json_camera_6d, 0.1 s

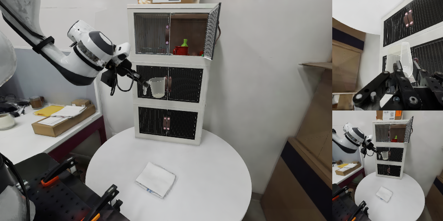R -102 -128 723, 61 43 66, -58 -33 75, 24. Camera 624, 3 -92 -40
{"arm": {"position": [-0.102, -0.128, 0.723], "rotation": [-0.543, 0.839, -0.049, -0.576, -0.329, 0.749], "gripper": 0.024}}

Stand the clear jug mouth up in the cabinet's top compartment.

{"arm": {"position": [-0.067, -0.185, 0.695], "rotation": [-0.501, 0.860, -0.098, -0.669, -0.313, 0.674], "gripper": 0.000}}
